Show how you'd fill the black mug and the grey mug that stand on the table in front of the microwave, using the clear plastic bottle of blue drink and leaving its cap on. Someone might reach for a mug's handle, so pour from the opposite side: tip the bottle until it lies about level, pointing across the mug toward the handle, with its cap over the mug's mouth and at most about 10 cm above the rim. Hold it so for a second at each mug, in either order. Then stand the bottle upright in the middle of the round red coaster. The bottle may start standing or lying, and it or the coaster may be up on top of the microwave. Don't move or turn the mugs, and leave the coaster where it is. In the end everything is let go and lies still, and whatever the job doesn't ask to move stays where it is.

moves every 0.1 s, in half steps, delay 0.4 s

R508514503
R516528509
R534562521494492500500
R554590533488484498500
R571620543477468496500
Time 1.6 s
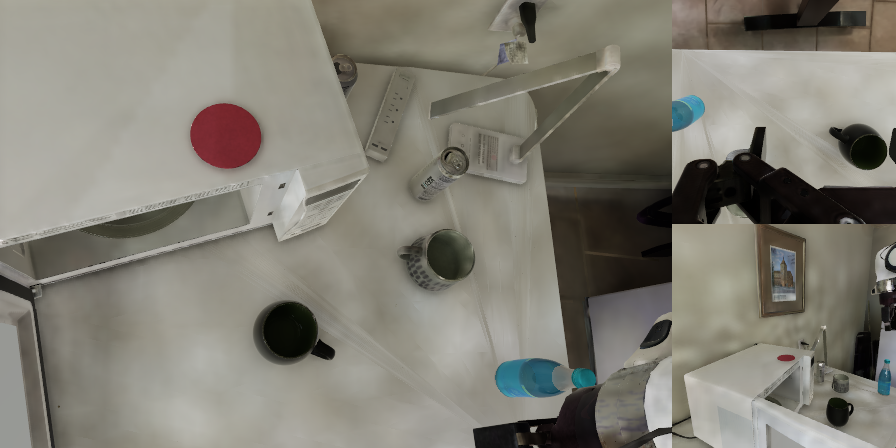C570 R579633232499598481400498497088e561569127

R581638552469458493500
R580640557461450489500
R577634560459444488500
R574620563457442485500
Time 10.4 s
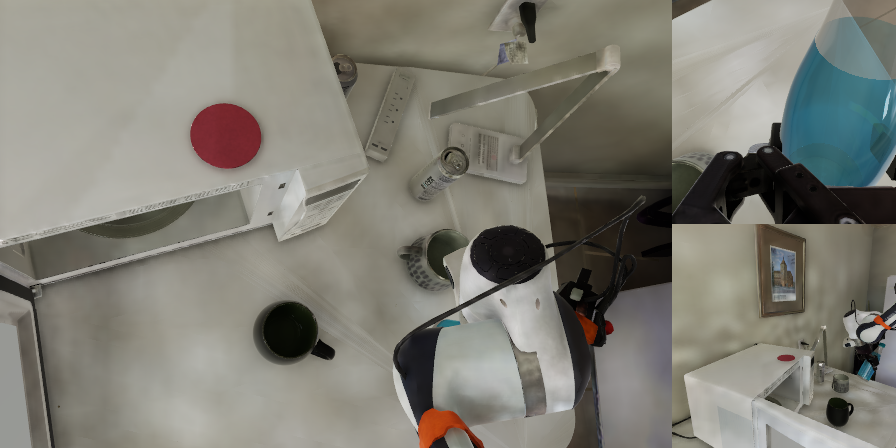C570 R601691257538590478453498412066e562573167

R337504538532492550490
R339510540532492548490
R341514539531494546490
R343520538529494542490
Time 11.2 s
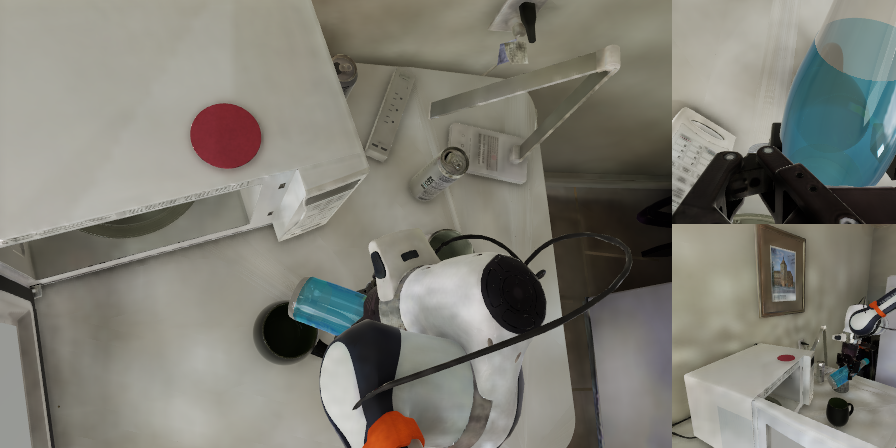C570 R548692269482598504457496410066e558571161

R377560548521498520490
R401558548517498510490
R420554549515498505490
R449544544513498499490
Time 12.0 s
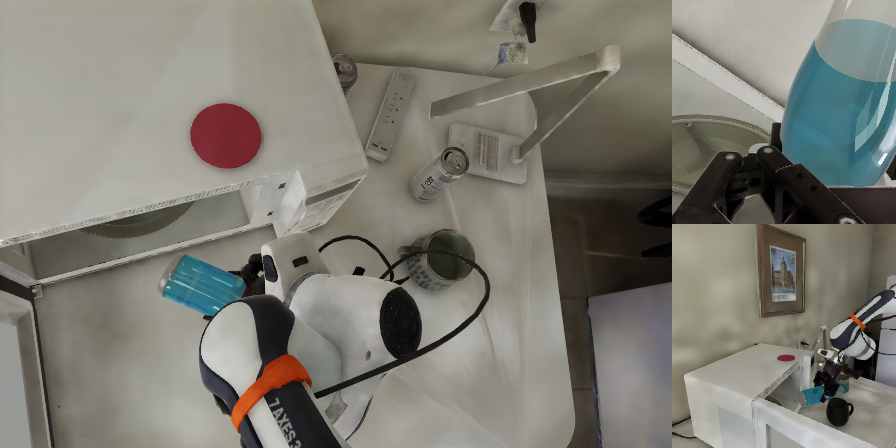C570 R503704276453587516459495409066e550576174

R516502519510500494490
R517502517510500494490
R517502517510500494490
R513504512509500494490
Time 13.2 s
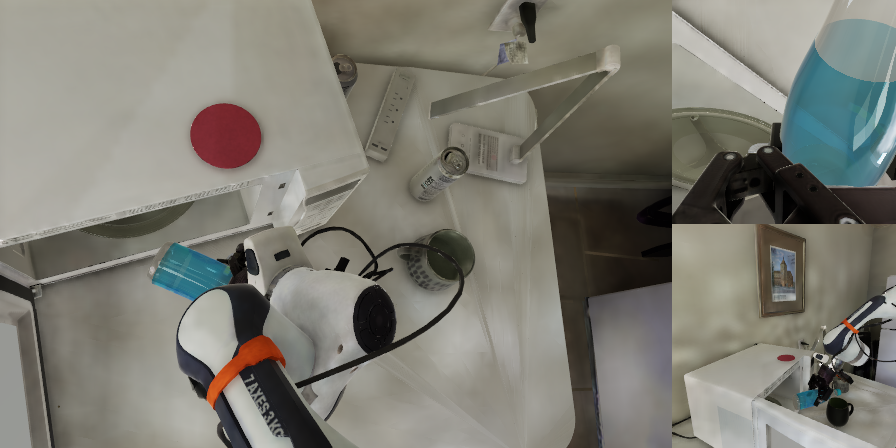C570 R501707281454586521459500409066e548579179

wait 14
R511488485
R524478473
R556454450499510498490
R585432432499518498490
R614418419496538495490
R633412413492554490490
R636422419488564485490
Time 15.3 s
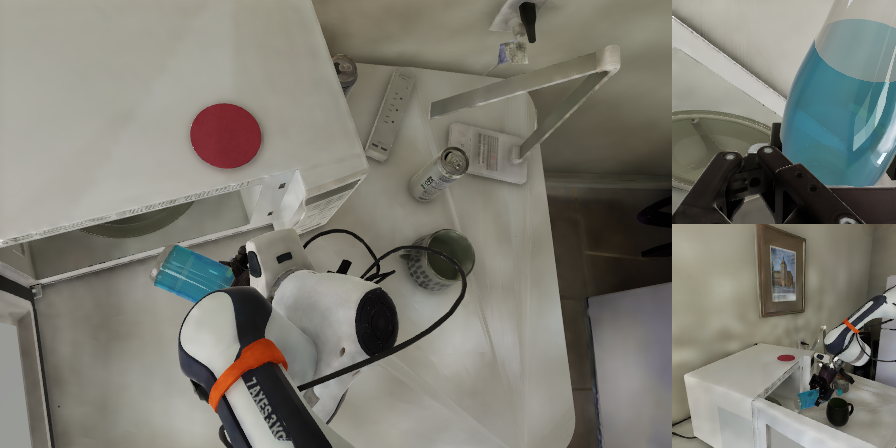C570 R502707280455587521458500409066e548578177

R630434427485568482490
R621448442482572481490
R617460454481574479490
R612470467479574480490
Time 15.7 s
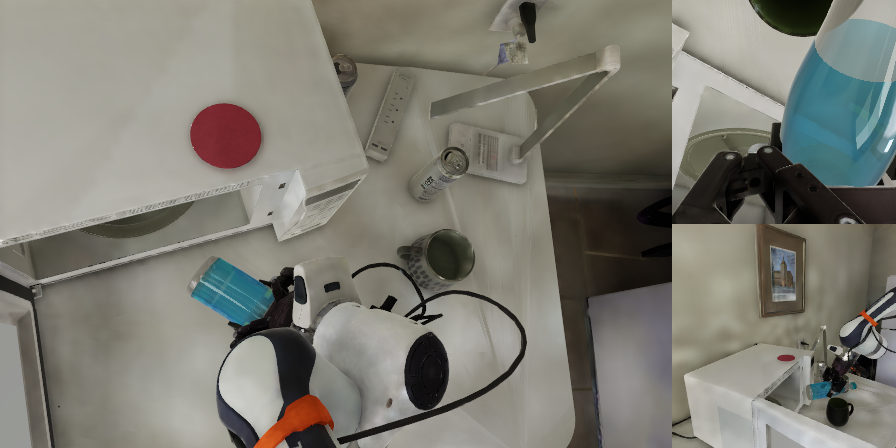C570 R517698272461588526443499418066e553572163

R607476473476574484490
R605480478474576489490
R607482484474576489490
R607484492476576492490
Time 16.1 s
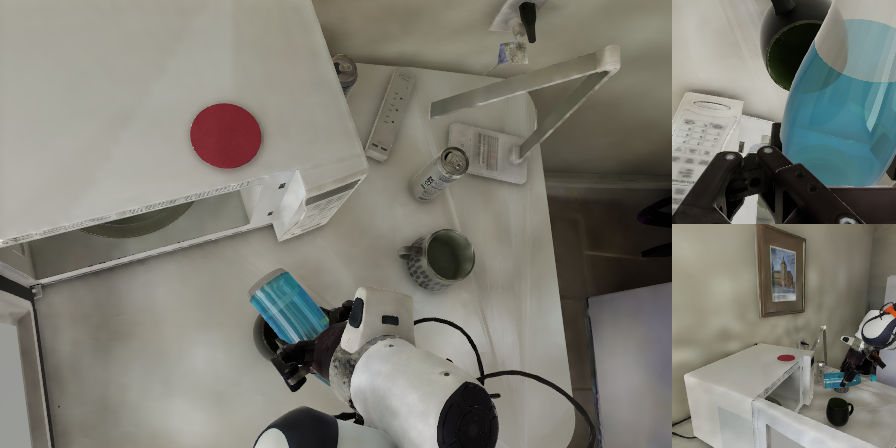C570 R535690264478593529418499442066e556569147

R606484501478578494490
R606488508483578496490
R606492512486578497490
R606498518490580497490
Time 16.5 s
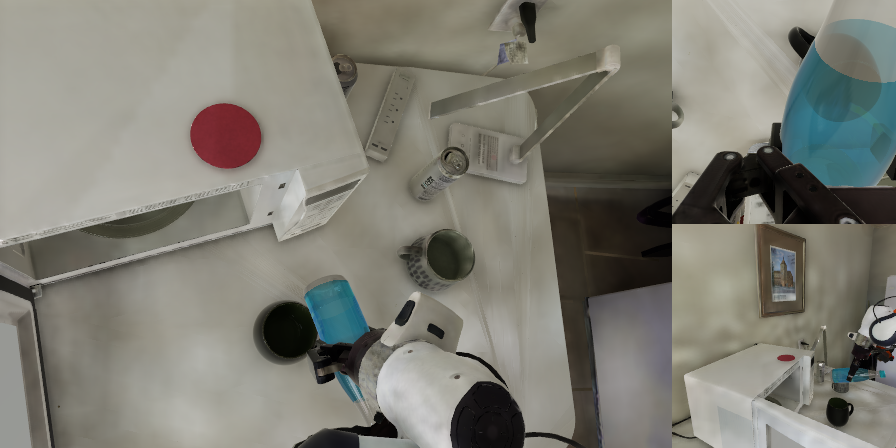C570 R550688260492597523403498476066e555568142

R606504523494580496490
R607508527500580494490
R606512529503578492490
R607514537508578488490
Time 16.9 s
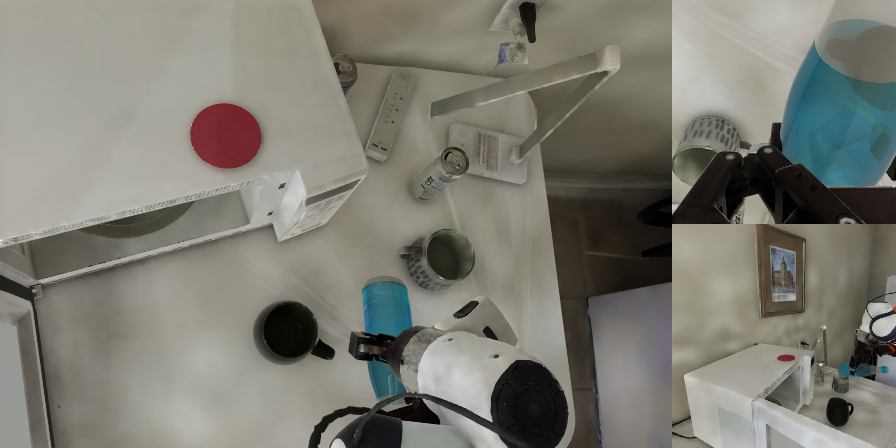C570 R565687260500598518401497514066e554568143

R607518544511576485490
R610522549514576482490
R609526554516574481490
R612530561517574478490
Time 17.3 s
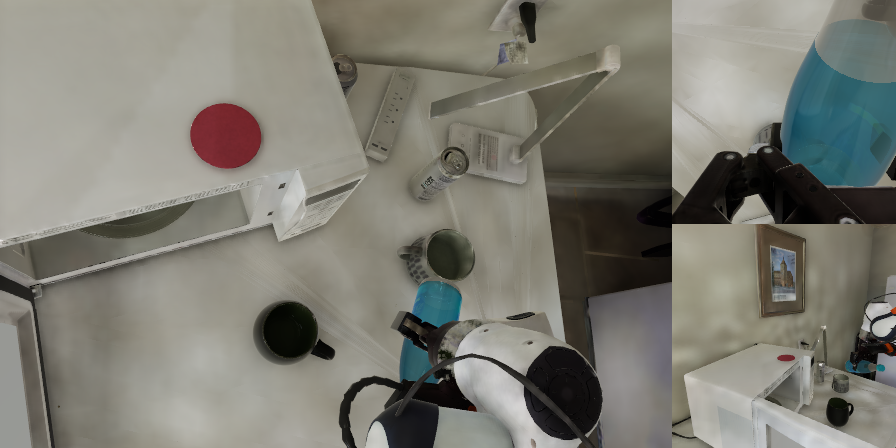C570 R580687261508598517414498551066e556569147

R614534567516574476490
R623542578514574475490
R630548584512574476490
R643560596508574476490
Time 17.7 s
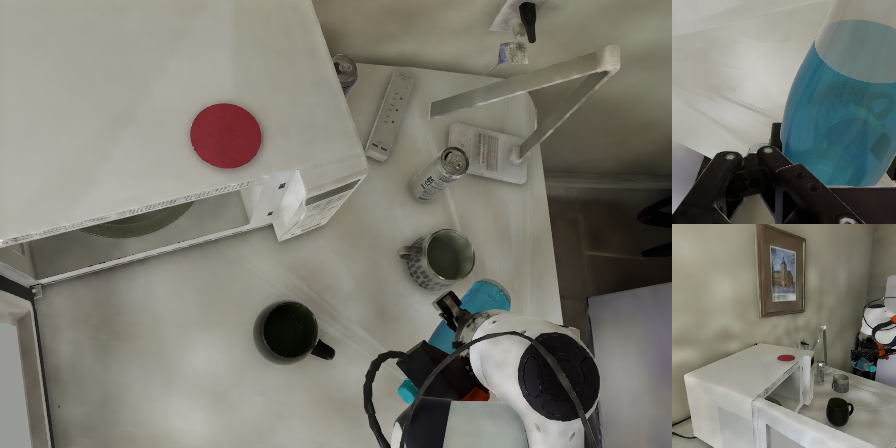C570 R595690265523596517439501579066e559570154

R654568607504572477490
R651576615501560480490
R642582620500550485490
R621580611499536487490
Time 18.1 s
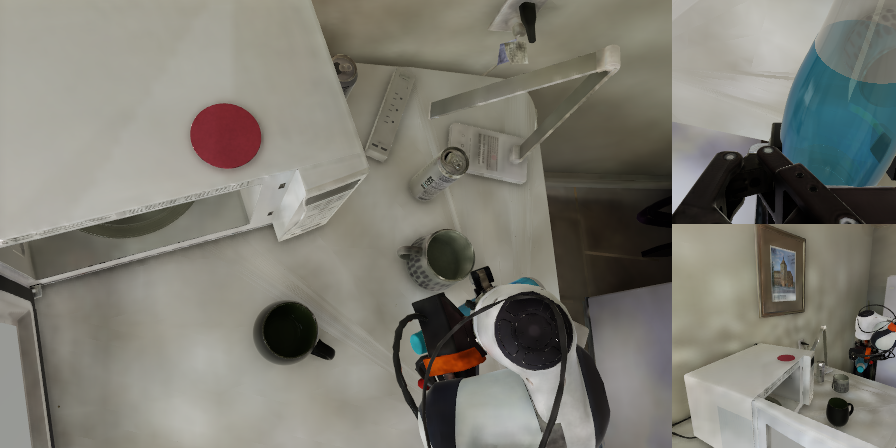C570 R610694272539591512470500596066e567574166

R606572600500526489490
R583556581498516490490
R566540564498510490490
R547522542498508490490
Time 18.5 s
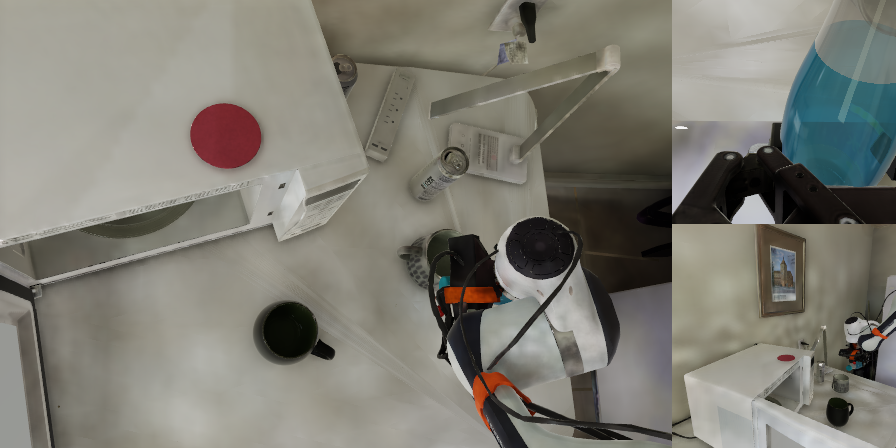C570 R629704284547588501498500600066e577584184

R534510525498506490490
R527504513496504491490
R524500506496504491490
R522500502496504491490
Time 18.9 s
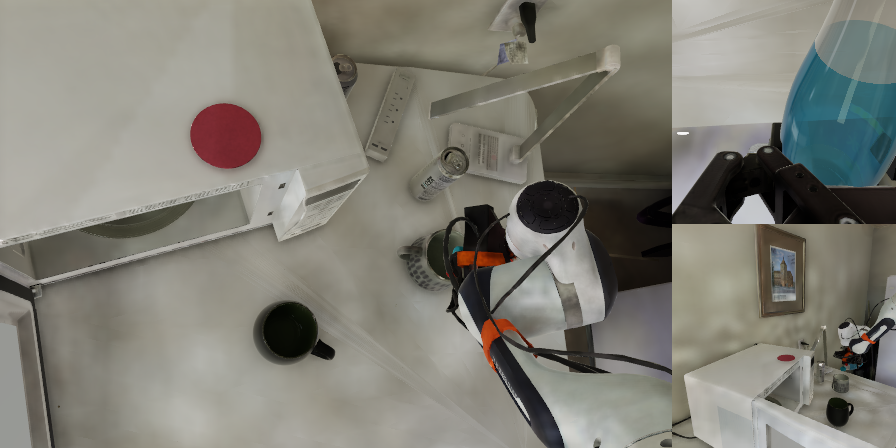C570 R638712295547588498505499600066e583595195

R522502500497504493490
R518504502498504494490
R513506501
R507504502
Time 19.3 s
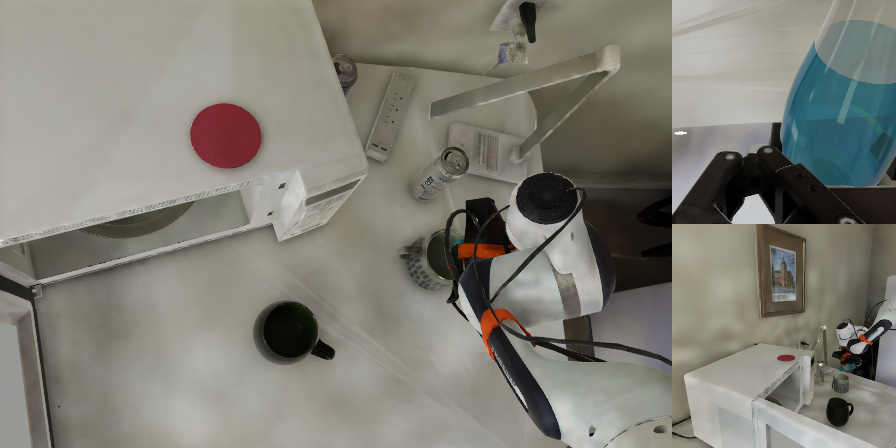C570 R639713297548588498506499600066e584598197

hold
hold
hold
R497496499
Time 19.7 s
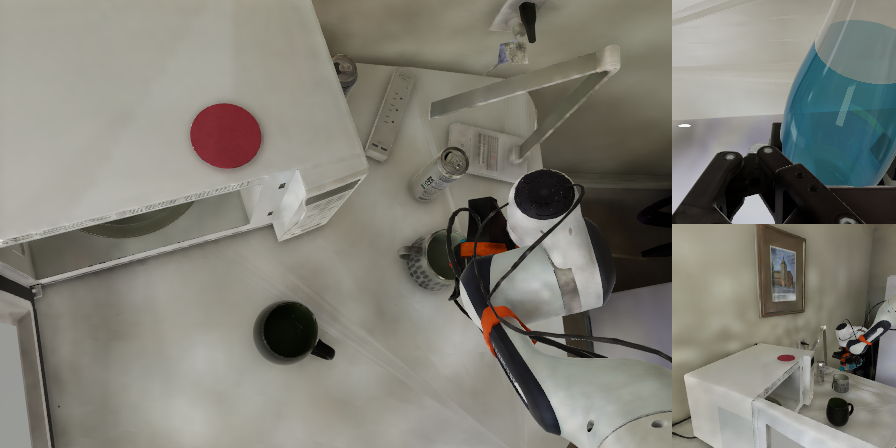C570 R642713297550586496507500600066e584599198

R497498499
R497498497
hold
hold
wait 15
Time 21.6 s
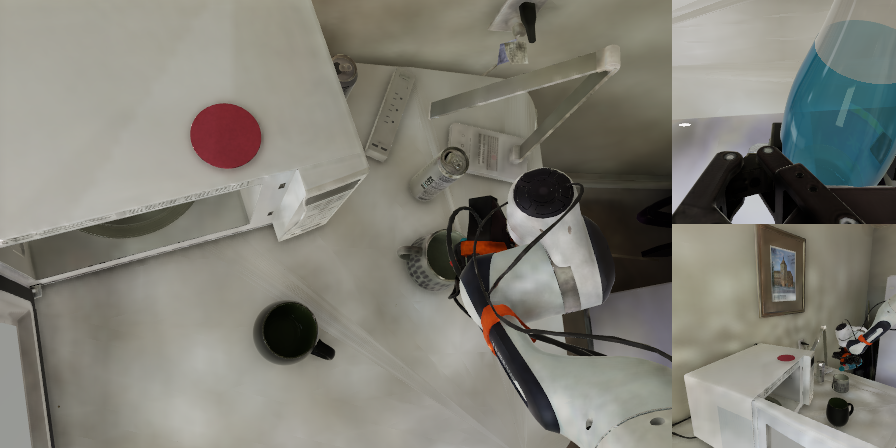C570 R642713297551586496508500600066e584600198

hold
R491484504
R481468505
R454434509501500504490
R431406510500500506490
R408382512500498511490
R393368512500496515490
